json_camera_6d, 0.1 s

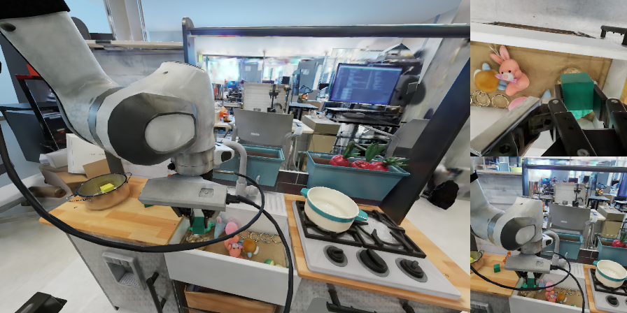R -91 170 381, -3 90 43, -100 -4 1, 29. Camera 528, 5 -90 -43
{"arm": {"position": [-0.091, 0.170, 0.381], "rotation": [-0.031, 0.432, -0.902, -0.999, -0.042, 0.014], "gripper": 0.029}}

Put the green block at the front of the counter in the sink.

{"arm": {"position": [-0.069, 0.206, 0.404], "rotation": [-0.138, 0.414, -0.900, -0.989, -0.101, 0.105], "gripper": 0.000}}
